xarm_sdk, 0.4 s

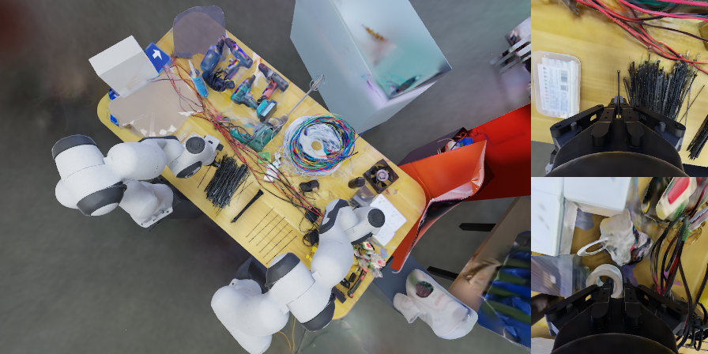R 590 -392 38, 0 1 -100, -97 -24 0, 17. L 300 252 56, -1 0 -100, 29 -96 0, 2. Camera 294 -117 1406, 11 10 -99, 72 -69 1
right.set_servo_cartesian([590.1, -391.7, 37.9, 179.8, 0.4, -76.0])
right.set_gripper_position(168)
left.set_servo_cartesian([299.6, 252.0, 56.3, -179.9, 0.3, 17.2])
left.set_gripper_position(25)

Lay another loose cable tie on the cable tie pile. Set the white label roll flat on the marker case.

right.set_servo_cartesian([589.6, -392.0, 80.3, 179.9, 0.4, -76.1])
right.set_gripper_position(2)
left.set_servo_cartesian([298.6, 253.0, 54.9, -179.9, 0.4, 17.2])
left.set_gripper_position(1)
